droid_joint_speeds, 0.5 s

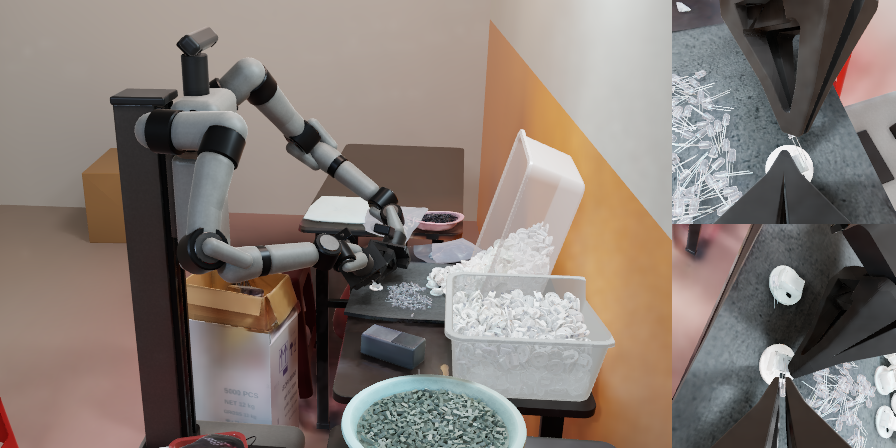R joints -1 45 -34 -120 -32 -2 -47, 394 1 46, 22 69 -69, 81 26 52, 3. L joints -33 33 -53 -71 13 -18 -69, 410 29 34, -29 -76 -58, -94 34 2, 0. Camera 471 -1757 830, -9 94 -34, 100 9 0

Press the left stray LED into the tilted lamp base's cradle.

[0.04, 0.01, -0.04, -0.03, -0.16, 0.04, 0.11, 1.00, 0.00, 0.00, 0.00, 0.00, 0.00, 0.00, 0.00, 1.00]
